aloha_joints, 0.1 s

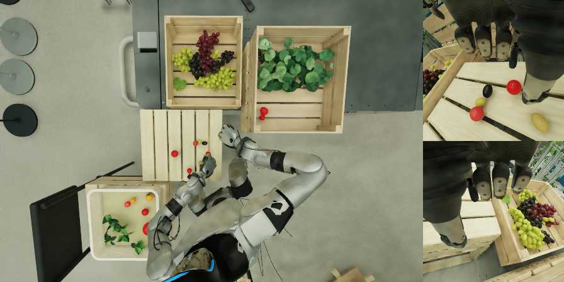R joints -11 -76 58 -25 -58 22 5, 172 -210 275, -15 -7 -99, 85 50 -16, 58, tips -15 57 143, -14 134 146, -20 81 88, -31 82 80, -48 89 77. L joints -31 23 -81 10 102 -4 -11, 117 -41 184, 15 14 -98, 6 -99 -13, 47, tips 4 63 144, 3 126 144, 11 84 89, 24 88 82, 39 94 78. Camera 252 -172 987, -8 6 -99, -56 -83 0
[-0.549, 0.406, -1.419, 0.170, 1.779, -0.078, -0.187, 0.55, 0.004, 0.063, 0.144, 0.003, 0.126, 0.144, 0.011, 0.084, 0.089, 0.024, 0.088, 0.082, 0.039, 0.094, 0.078, -0.191, -1.320, 1.005, -0.438, -1.015, 0.391, 0.093, 0.70, -0.015, 0.057, 0.143, -0.014, 0.134, 0.146, -0.020, 0.081, 0.088, -0.031, 0.082, 0.080, -0.048, 0.089, 0.077]

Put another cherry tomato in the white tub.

[-0.626, 0.341, -1.507, 0.213, 1.711, -0.047, -0.180, 0.60, 0.004, 0.063, 0.143, 0.003, 0.125, 0.144, 0.011, 0.084, 0.089, 0.024, 0.088, 0.082, 0.039, 0.094, 0.078, -0.191, -1.320, 1.005, -0.438, -1.015, 0.391, 0.093, 0.73, -0.016, 0.057, 0.143, -0.014, 0.134, 0.146, -0.020, 0.081, 0.088, -0.031, 0.082, 0.080, -0.048, 0.089, 0.077]
